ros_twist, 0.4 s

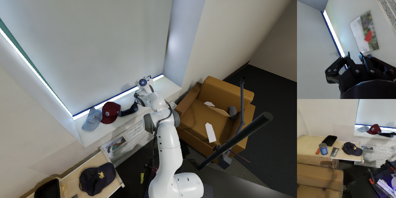R 787 466 171, 57 22 -79, -71 -34 -61, 40. Camera -104 102 1034, 65 23 -73, 33 -94 0

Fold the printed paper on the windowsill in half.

twist: {linear: {x: 0.002, y: 0.000, z: -0.004}, angular: {x: -0.01, y: -0.01, z: 0.01}}
gripper: {position: 0.040}
